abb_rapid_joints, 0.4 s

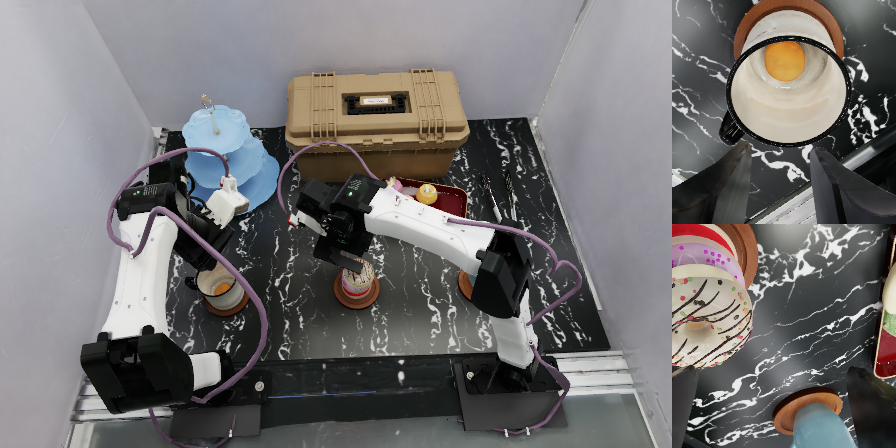R joints 58 116 108 -74 13 -12, 252 -4 150, 27 0 -96, 89 -38 25, 79. L joints 7 75 72 -76 14 50, 225 312 185, 23 -21 -95, -70 -71 -1, 32. Camera -163 50 934, 52 0 -86, -4 -100 -2
T_ROB_R: MoveAbsJ [58.0,115.7,108.1,-73.6,12.9,-12.1], vmax, fine, tool0;
T_ROB_R: g_MoveTo 79.1;
T_ROB_L: MoveAbsJ [6.5,74.6,72.0,-75.9,14.2,49.6], vmax, fine, tool0;
T_ROB_L: g_MoveTo 32.1;

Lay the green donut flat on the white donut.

T_ROB_R: MoveAbsJ [54.4,112.6,101.9,-67.5,22.6,5.3], vmax, fine, tool0;
T_ROB_R: g_MoveTo 79.3;
T_ROB_L: g_MoveTo 30.8;
